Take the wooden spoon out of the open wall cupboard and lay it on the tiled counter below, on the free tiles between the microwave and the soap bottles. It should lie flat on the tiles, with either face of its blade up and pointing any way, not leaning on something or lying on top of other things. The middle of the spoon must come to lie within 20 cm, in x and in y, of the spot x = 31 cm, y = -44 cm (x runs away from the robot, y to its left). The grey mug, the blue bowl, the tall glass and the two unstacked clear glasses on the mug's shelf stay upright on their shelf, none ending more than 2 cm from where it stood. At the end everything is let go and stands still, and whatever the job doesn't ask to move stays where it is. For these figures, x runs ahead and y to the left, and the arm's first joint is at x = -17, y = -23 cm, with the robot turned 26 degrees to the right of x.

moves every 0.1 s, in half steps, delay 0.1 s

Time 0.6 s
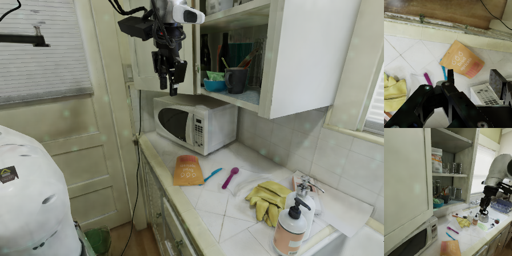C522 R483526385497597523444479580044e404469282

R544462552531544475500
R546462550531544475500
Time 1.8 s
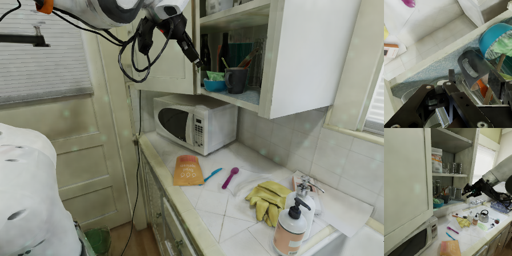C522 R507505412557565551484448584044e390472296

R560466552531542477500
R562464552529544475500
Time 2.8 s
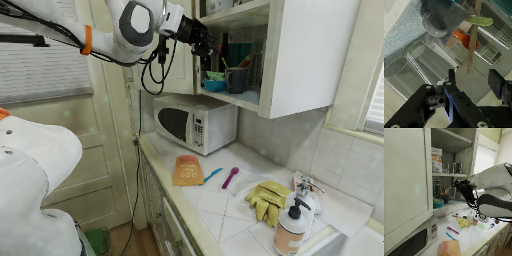C522 R522497426583538540499428570044e382479328

R521474515510516488500
R519476515510516490500
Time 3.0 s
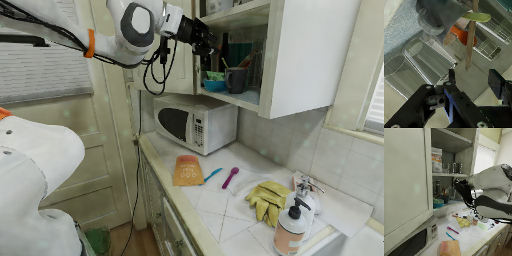C522 R523496427585535538500427568044e381481331

R519478513508514490500
R519478513508514490500
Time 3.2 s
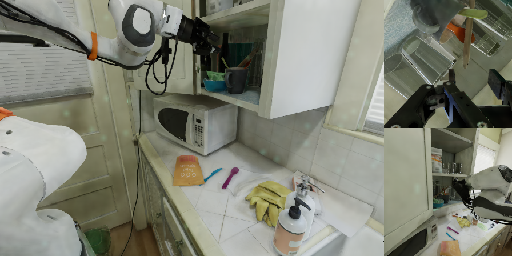C522 R524495428587533537500425567044e381483334

R519478513508514490500
R516480511508512490500
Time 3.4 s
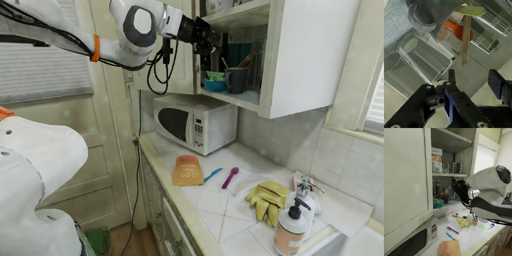C522 R525494429588531535501425566044e380484337

R512482510506510492500
R508486506504508494500
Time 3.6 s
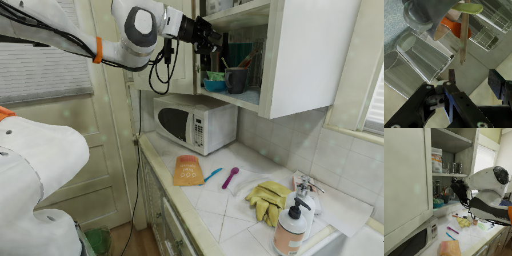C522 R526494429589530534501424565044e380486339

R504488504504506496500
R504488504504504496500
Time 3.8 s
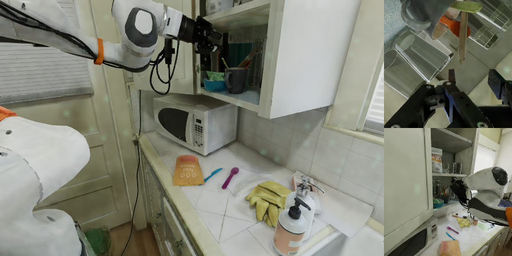C522 R526493430590529533501424565044e380486340

R504490504
R504492504
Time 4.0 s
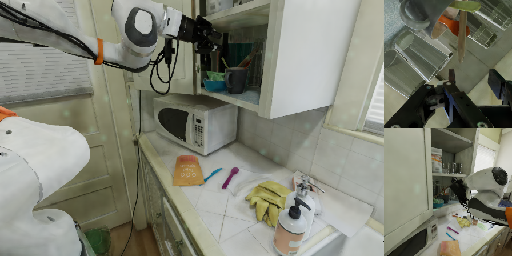C522 R526493430590528533501423564044e380487340

R502494502
R502496500
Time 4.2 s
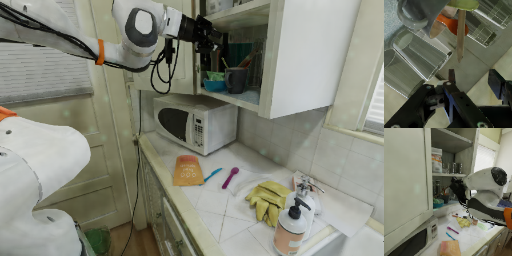C522 R526492430591527532500423564044e379488341

hold
hold
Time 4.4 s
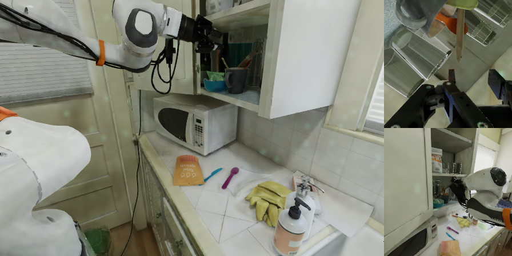C522 R526492430591527532500423563044e379488342

hold
hold
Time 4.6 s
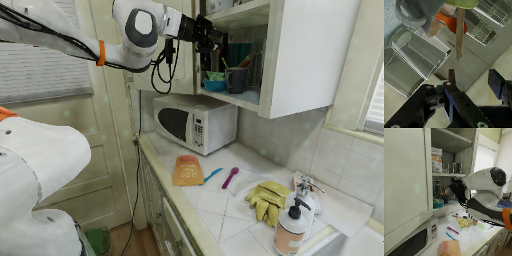C522 R526492430591527532500423563044e379488342

R524512511500502502500
R549524522
R567534531502504504500
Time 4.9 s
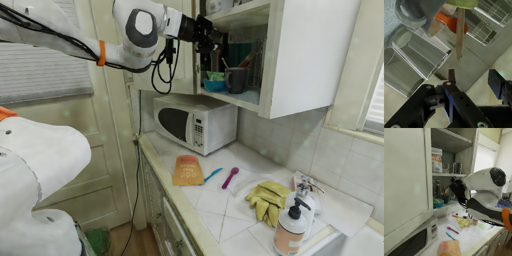C522 R528493430591527531501423564044e380489344

R584534541
R588530544
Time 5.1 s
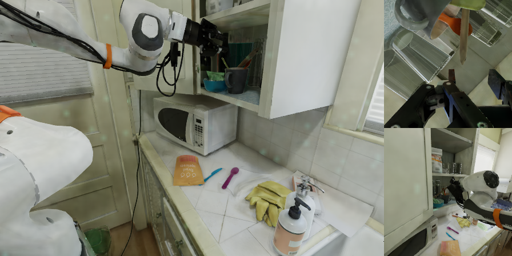C522 R534497432592527529503423564044e384489349

R588524548502500506500
R586518551502498506500
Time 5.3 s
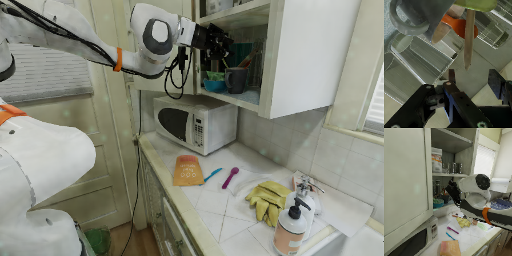C522 R541500434592528528504423564044e389489354

R578512551502498506500
R558504544
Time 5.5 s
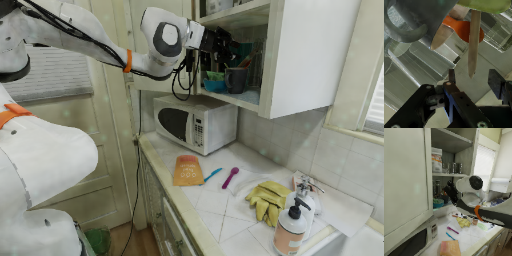C522 R547502437592529527506423564044e395489358

R548498540
R538496536
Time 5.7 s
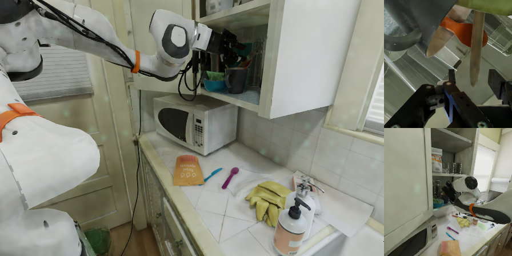C522 R552503439592529526506423564044e399489361

R527492531
R525492527
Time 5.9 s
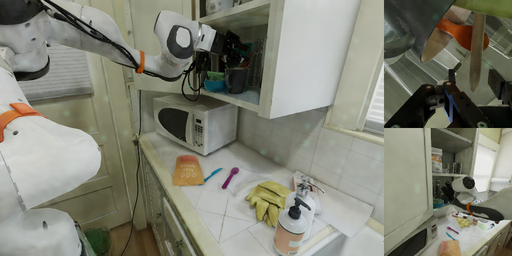C522 R554504441592530526507423564044e402489362

R521492523
R519492521
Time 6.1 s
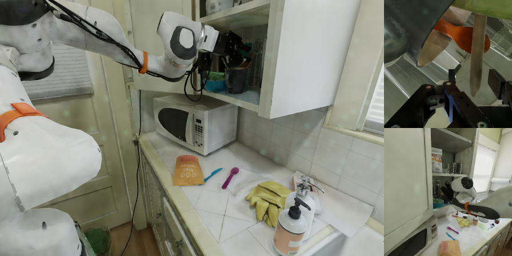C522 R557505442592530526507423564044e405489364

R513488519
R511488518
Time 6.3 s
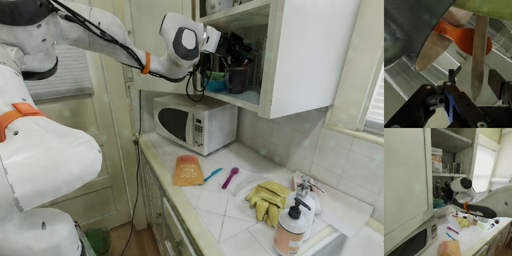C522 R558506442592530526507423564044e406489364

R511486520
R513488519
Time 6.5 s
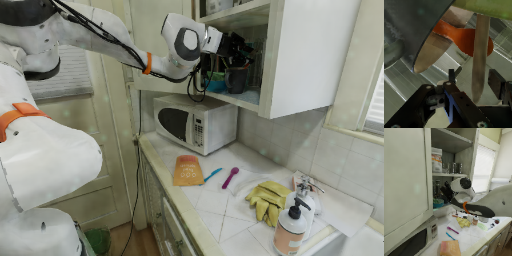C522 R559506442592530526507423564044e407490365

R515488519
R509486516
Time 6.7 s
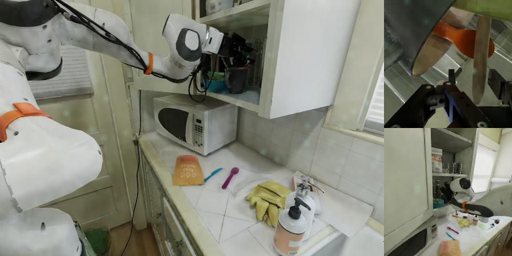C522 R560506443592530526507423564044e408490365

R505484516
R499482514
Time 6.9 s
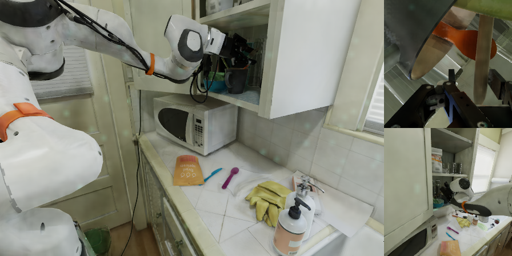C522 R561507443592530526507423564044e409490366

R495480514
R495480514
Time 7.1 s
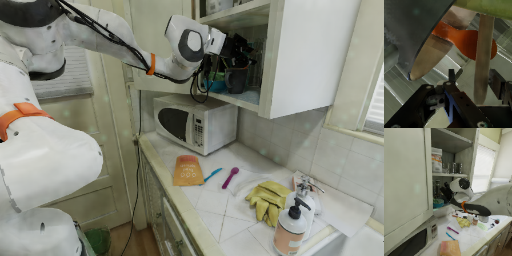C522 R561507443592530526507423564044e409490366

R494482512
R496486510
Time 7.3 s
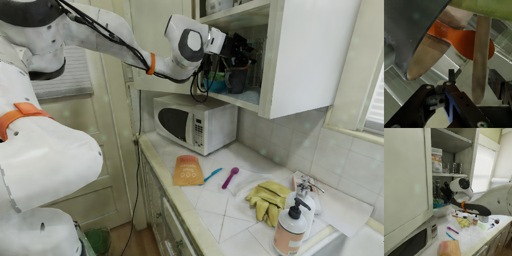C522 R561506444592530527506423563044e409489365

R498490506
R498496504
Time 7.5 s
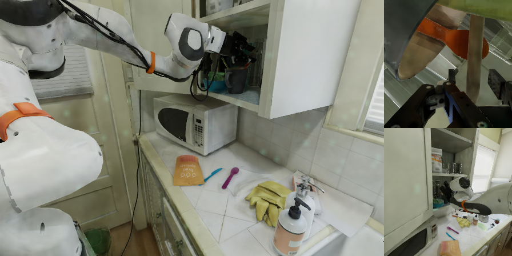C522 R561504444591529528506422563044e410489365

hold
hold
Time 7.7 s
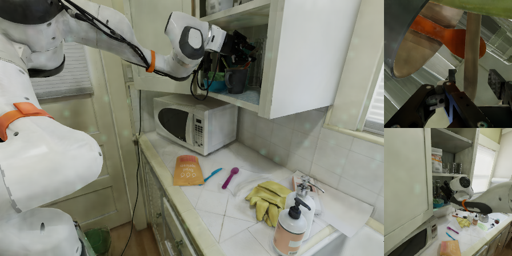C522 R561504445591530529505422563044e410488364

hold
hold
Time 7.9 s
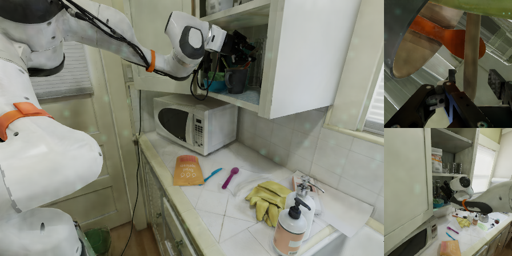C522 R561504445591530529505422563044e410488364

hold
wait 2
R500500498498502500460
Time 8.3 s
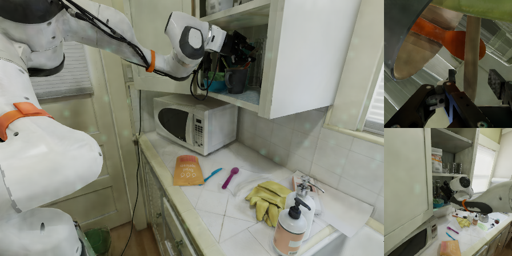C522 R561504445591530529505423563044e410488364

R500500498498502500460
R500500498498502500460
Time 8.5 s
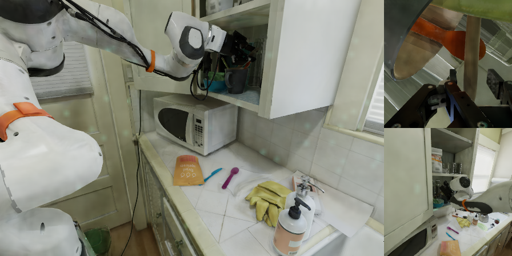C522 R561504445591530529505423563032e410488364

R500500498498502500469
R500500496498502500477
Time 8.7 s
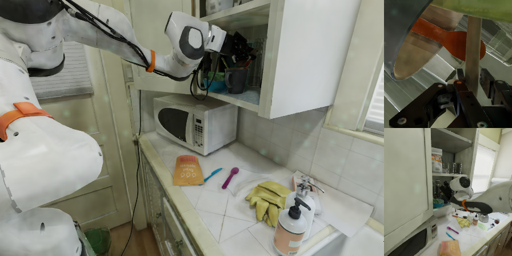C522 R561504445591530529505423563018e410488364

R500500496498502500483
R500500496498502500483
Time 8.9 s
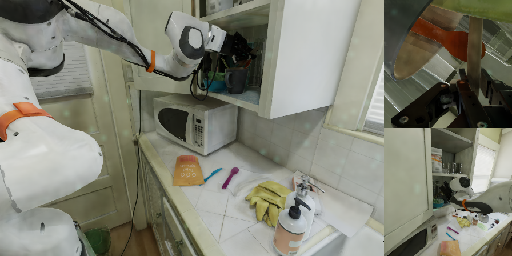C522 R561504445591530529505423563018e410488364

R500500496498502500483
hold
hold
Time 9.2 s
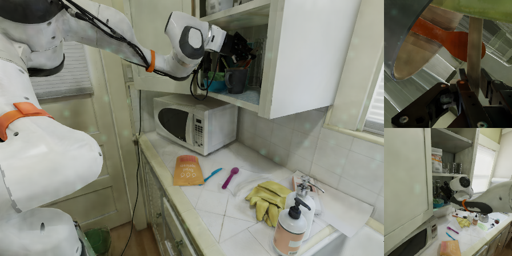C522 R561504445591530529506423563018e410488364

hold
hold
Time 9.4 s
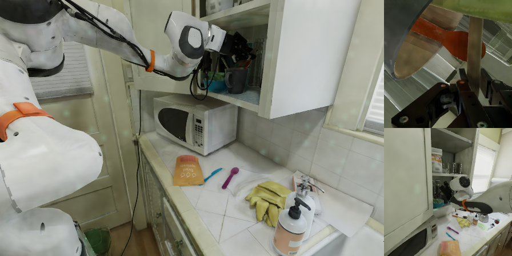C522 R560504445591530528506423564018e410488364

R500492490502506492490
R497486482503514486490
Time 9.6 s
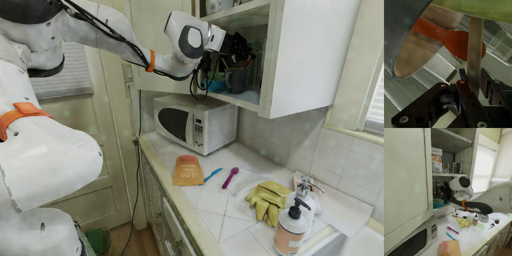C522 R561504445591530528506423564018e409489365

R493478474507520480490
R489474468511524476490
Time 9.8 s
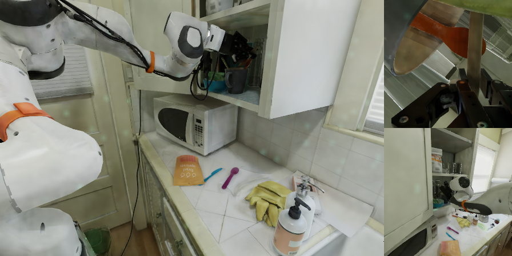C522 R561503443593527525506423564018e407492367

R485472465515526473490
R482470461517528473490
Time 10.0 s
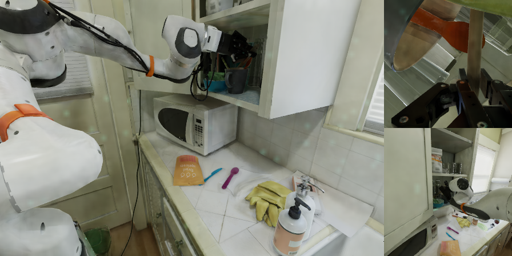C522 R560501442596522520505422562018e404497370

R480470457521528473490
R478470455523530475490
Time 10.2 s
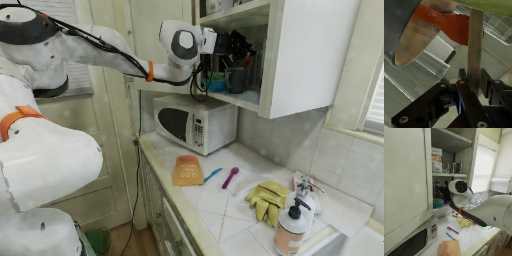C522 R559500439598516514505420559018e400505373

R474472449527528477490
R470474445529528479490
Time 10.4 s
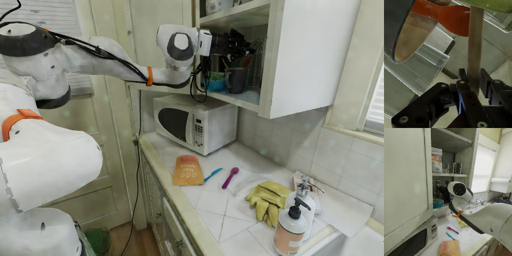C522 R557498437599511508505417555018e397512376

R465478439533524485490
R463482433538520488490
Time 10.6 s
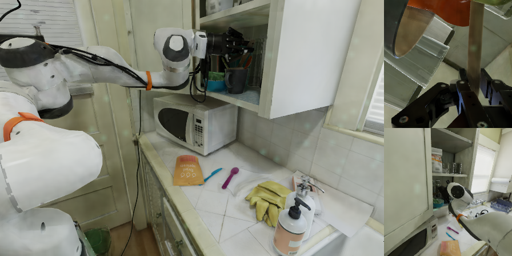C522 R555497434600507502505413549018e394519377

R463486429542512492490
R465488423544506496490
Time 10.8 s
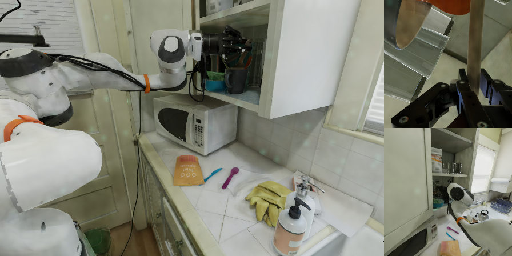C522 R552495431600504498505409541018e391523377

R471490419542498500490
R473492419540490502490
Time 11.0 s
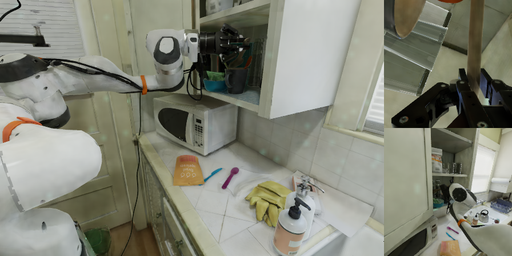C522 R549494426600504497505405532018e388525375

R479490425536480503490
R483494429532472505490
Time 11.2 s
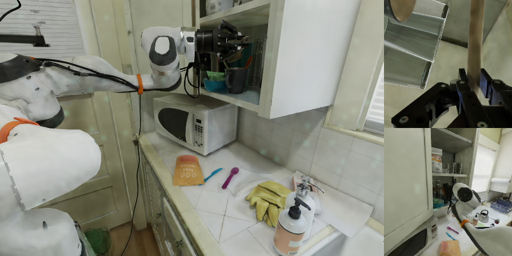C522 R546492421600502500502403525018e385523373

R489498432526466509490
R493504438520464511490
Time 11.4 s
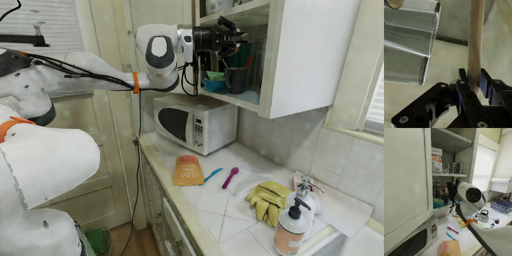C522 R544489417600500507499402519018e382518369

R489510436517466515490
R483518437513468515490
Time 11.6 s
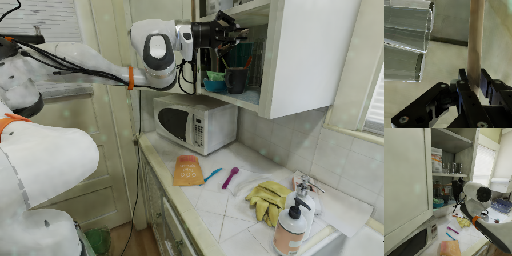C522 R543487412599500514498401515018e380508363

R473530435507472520490
R467540439503476522490
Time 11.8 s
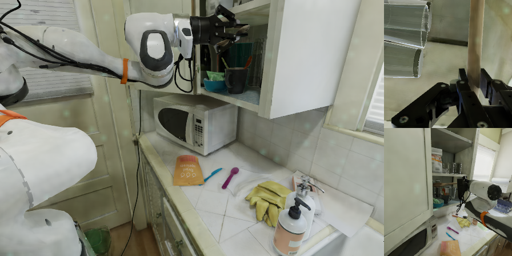C522 R540485407598502519499401511018e379499354

R468546447499480520490
R479546467499484516490
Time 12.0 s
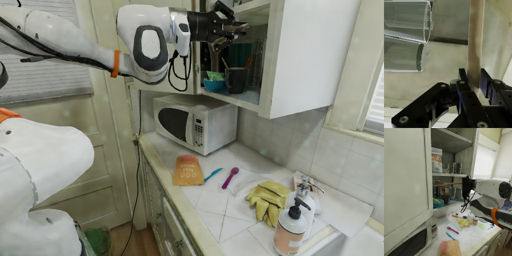C522 R537486402597506524504401511018e378492346

R485548475497486514490
R491548476494490512490
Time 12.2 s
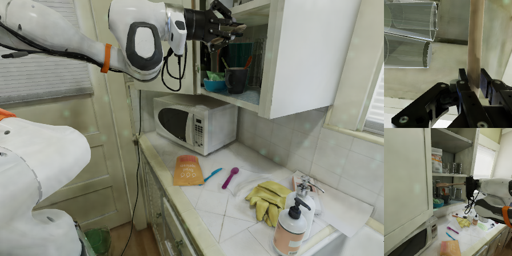C522 R535487400596510527507401511018e377489339

R493546476494492512490
R495544478494492512490
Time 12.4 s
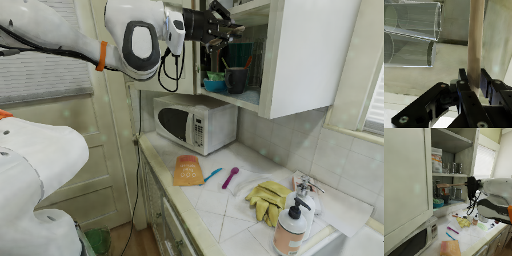C522 R534488398595511528508401511018e376487336

R495544480494492512490
R495544484493494514490
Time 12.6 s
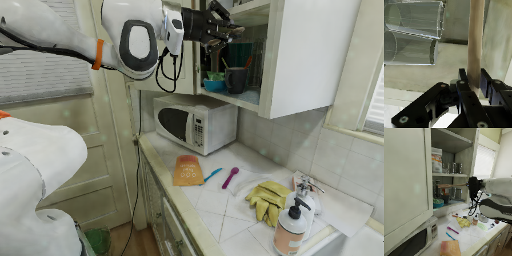C522 R533488397595513529510401512018e376486332

R497546486493494514490
R495544486492494512490
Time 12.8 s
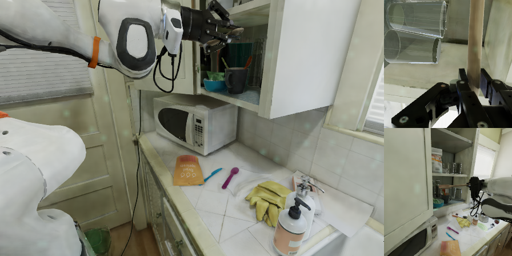C522 R532489395594515530512402512018e376485330

R498542488492494510490
R502542492494496508490
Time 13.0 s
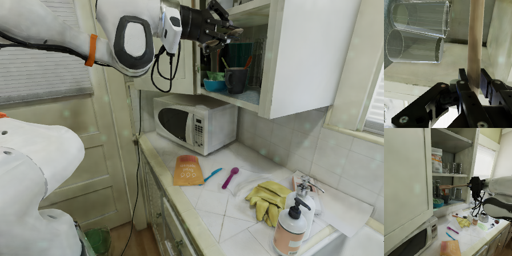C522 R531489394594517530513402513018e375485328

R504540496494496508490
R506538500494498506490
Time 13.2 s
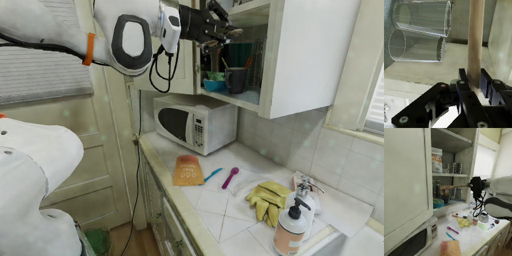C522 R531490394594517531514402513018e375485326

R508536500494498506490
R508536502494498506490
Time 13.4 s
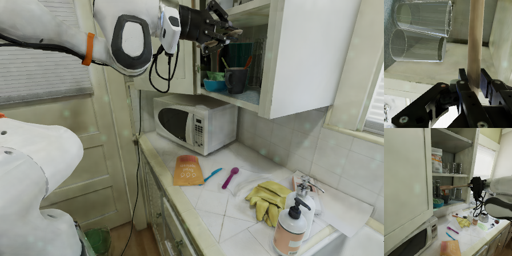C522 R531490394593518531515402514018e375484326

R506530502496498504490
R504522504
